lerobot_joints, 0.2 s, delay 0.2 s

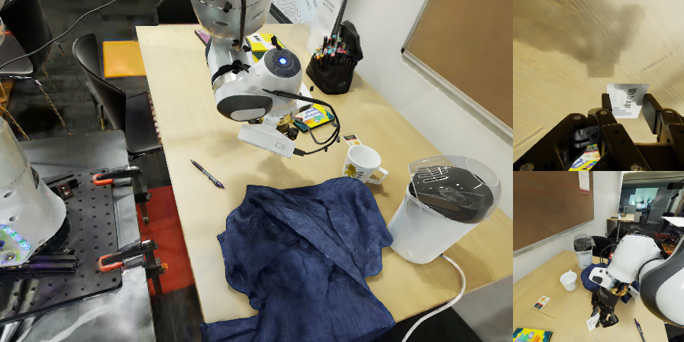R joints -24 43 32 -128 6 181 -58, 584 140 79, 26 35 -90, -75 66 4, 35. Camera 222 -447 653, 34 60 -72, 92 -37 13
{"j1.pos": -24.0, "j2.pos": 42.7, "j3.pos": 32.0, "j4.pos": -128.0, "j5.pos": 6.5, "j6.pos": 181.0, "j7.pos": -57.8, "grip.pos": 40}

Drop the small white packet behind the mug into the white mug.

{"j1.pos": -9.2, "j2.pos": 34.2, "j3.pos": 16.3, "j4.pos": -118.3, "j5.pos": 10.0, "j6.pos": 167.2, "j7.pos": -38.9, "grip.pos": 28}
